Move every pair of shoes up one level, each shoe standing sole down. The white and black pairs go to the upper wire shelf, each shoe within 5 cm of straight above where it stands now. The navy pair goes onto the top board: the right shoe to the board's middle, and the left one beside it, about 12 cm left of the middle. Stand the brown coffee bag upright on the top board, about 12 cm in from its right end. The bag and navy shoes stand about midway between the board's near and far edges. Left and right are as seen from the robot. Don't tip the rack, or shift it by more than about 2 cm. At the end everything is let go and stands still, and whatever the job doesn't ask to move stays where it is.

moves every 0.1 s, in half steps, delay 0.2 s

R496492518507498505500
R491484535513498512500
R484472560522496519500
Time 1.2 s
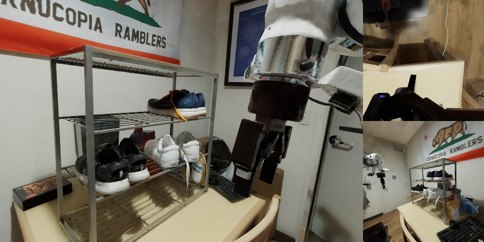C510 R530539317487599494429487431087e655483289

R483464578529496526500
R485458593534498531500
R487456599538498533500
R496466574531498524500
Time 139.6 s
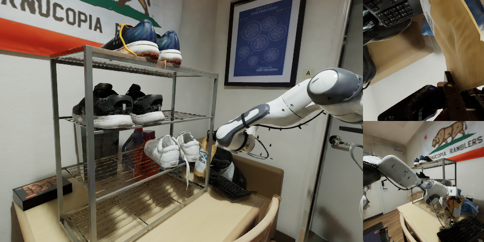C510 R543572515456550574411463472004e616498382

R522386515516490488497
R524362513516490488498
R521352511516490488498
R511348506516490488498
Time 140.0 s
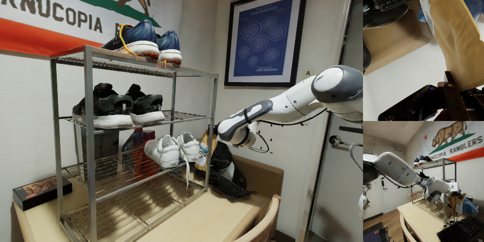C510 R544560518454546576412466468003e618497380

R506348503516490488498
R500352500515490490498
R498354500515492490498
R496354497515492490498
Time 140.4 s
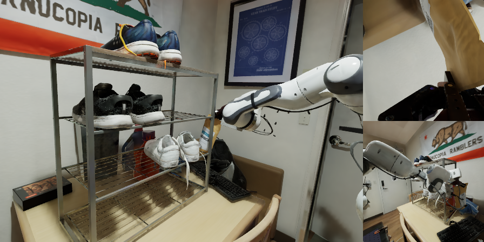C510 R546537521452542577412472461003e621491375

R496354497515492490498
R493354495515494492498
R493354493515494492498
R491354491515494492497
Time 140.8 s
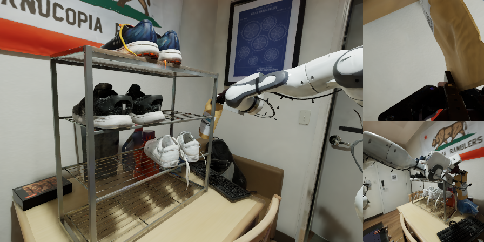C510 R545514521451537579413477456003e622487370

R489354488515494492497
R490354485515496492497
R488354482515496492497
R487354478515496494497
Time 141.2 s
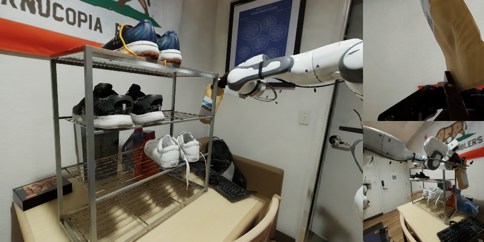C510 R543491520449532580414481453004e621484367

R485354476513498494497
R482354471513498494497
R480354469513498496497
R477354465514498498497
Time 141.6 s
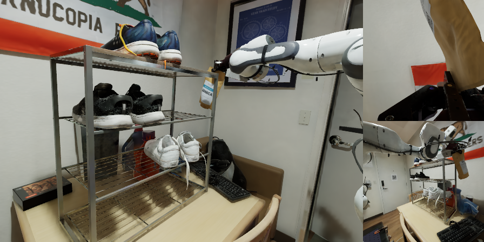C510 R541468517448527581414487450004e619482364

R475356462514498500497
R473358458512500500497
R472360454512500502497
R467362447512500502497
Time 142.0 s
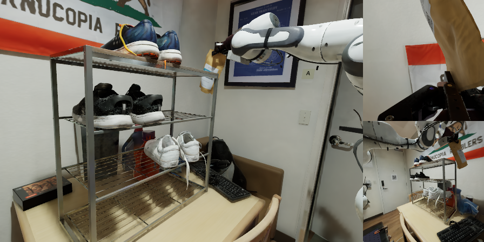C510 R539446511448522583415492448004e616480363

R465364443510502503497
R458374434507502505497
R451380427505500507497
R445406426499500508497
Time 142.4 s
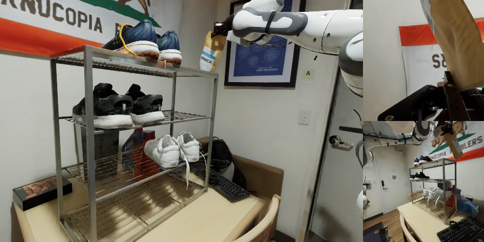C510 R534426503447517583415493448004e611480362

R441428431495500507497
R440446435493500507497
R457466458495500505497
R451482461493500507497
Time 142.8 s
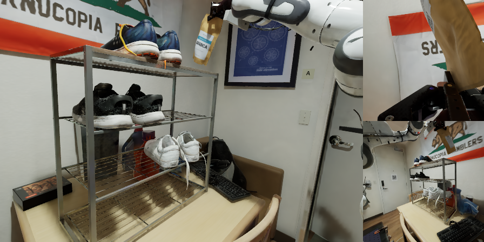C510 R526411491446516582416490447004e606480361

R445494460491500507497
R441500460489500507497
R432516463487498504497
R434526469488498502497
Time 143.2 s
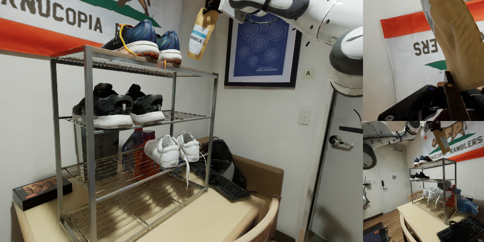C510 R519409484444518581417484446004e602480360

R446528479490500503497
R455532488490502501497
R462534495492502499497
R466534499494502499497
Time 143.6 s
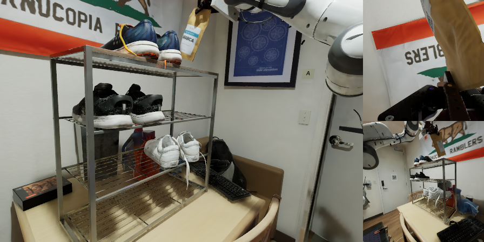C510 R511412479442523578419479446004e599480359

R471532502
R477530505
R481526506
R485520506
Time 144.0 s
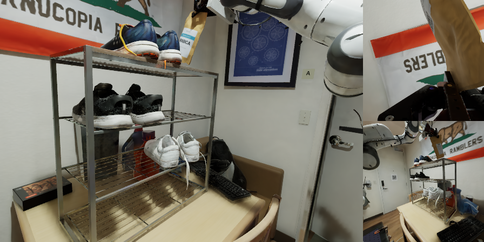C510 R507416478442526577419476447004e598480359

R489516505
R490516501
R490516499
R491512495
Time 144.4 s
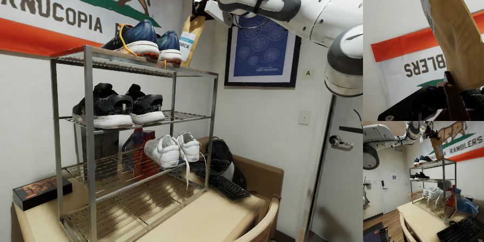C510 R506419480442527577418476447004e599480359

R489506490
R489502490
R489500488
R491500491
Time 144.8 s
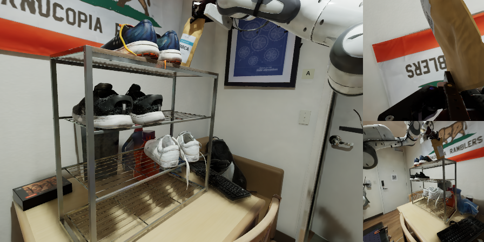C510 R506421481443527578418477448004e600480359

R491500491
R493502493
R495502495
R496502497
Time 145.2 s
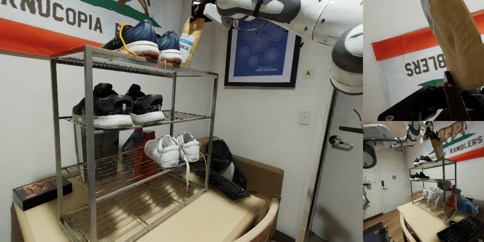C510 R505421480443526578418477448004e600479358

hold
hold
hold
hold
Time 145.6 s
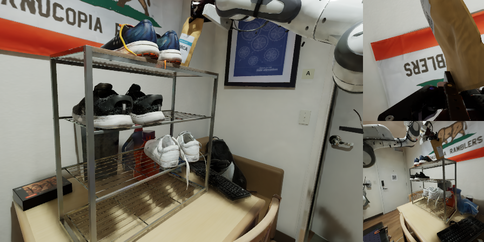C510 R504421479443525578418477448004e601478357

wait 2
R500496500500500500540
R500496500500500500540
R500496500500500500540
R500500502498500498533
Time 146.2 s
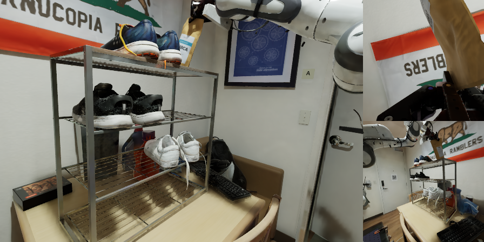C510 R505421479443525578418477448011e601478357

R497506504498500498524
R497508504498500498514
R497510504498500498506
R497510504
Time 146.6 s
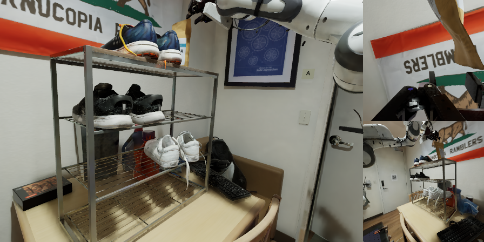C510 R505420479443524578418477447046e601478357

R497508504
R499506504
hold
hold
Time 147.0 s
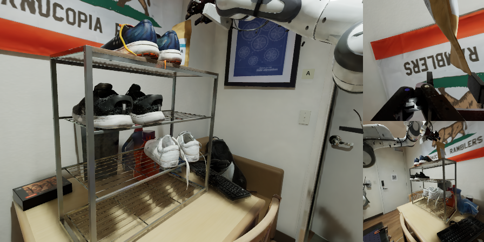C510 R505421479443525578418477448049e601478357

R502496502
hold
hold
hold
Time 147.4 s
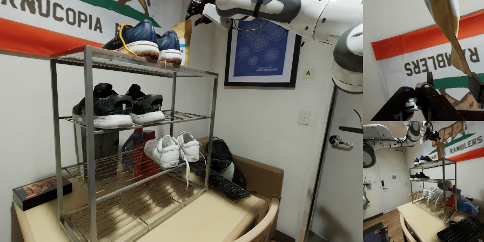C510 R505421479443525578418477448049e601479357

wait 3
R513494482
R525486463
R538486445498502498500
R548492430499504494500
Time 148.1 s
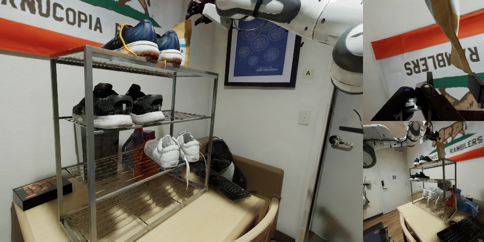C510 R505420479443525578418477448049e601478356

R547528424496512485500
R542564425495522477500
R527574449495522479500
R527598463495526477500
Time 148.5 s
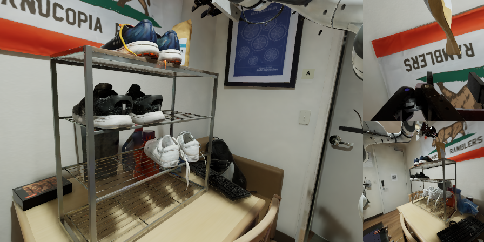C510 R511415470442526577418476447049e605473347

R534612472495526477500
R541616479495528479500
R555614481497530479487
R561612480496532481487
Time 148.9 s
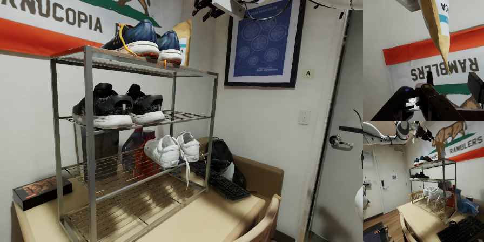C510 R512424462451534580413483454049e603469331

R567614479498530482490
R560590488500524486500
R562588488500522488500
R563590484499520490500
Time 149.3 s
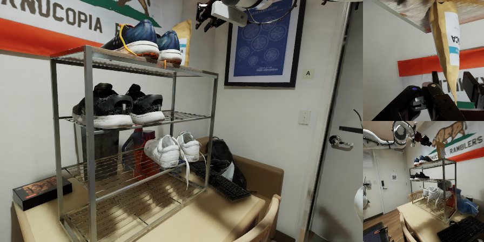C510 R516437457462541583408490463036e598468317

R565602481499520490500
R554584485501516492500
R557588483501516492500
R559592482501514492500
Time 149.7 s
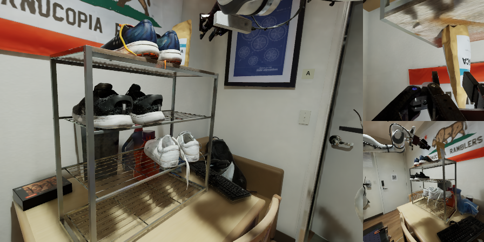C510 R521447453470545584405495469036e595470307

R565602481499514492500
R558584488501512494500
R556588487501512494500
R554594487501512494500
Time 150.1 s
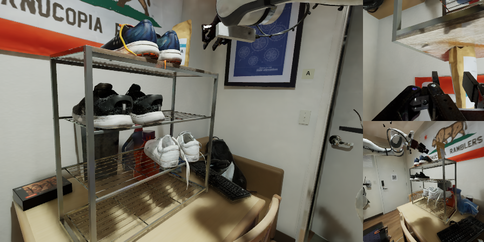C510 R525457449476548584404499473036e593472298

R556606485499512494500
R552586491501510496500
R549588495501510496500
R545594496501510496500
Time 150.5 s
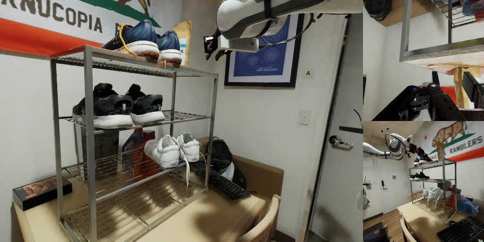C510 R529468446480551584403503476036e592474292

R543606498501510496500
R538616501501508496500
R532620502501508496500
R529622506499508496500
